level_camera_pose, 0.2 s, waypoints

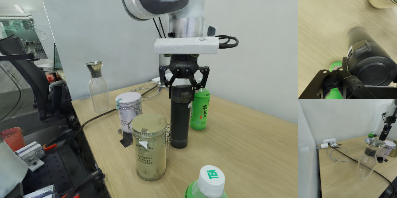R 94 195 424, -1 100 0, -95 -1 31, 65. Camera 380, -2 42 91, 100 5 0
R524549356499600500405499531065

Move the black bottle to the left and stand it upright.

R523549355500600499405500532025
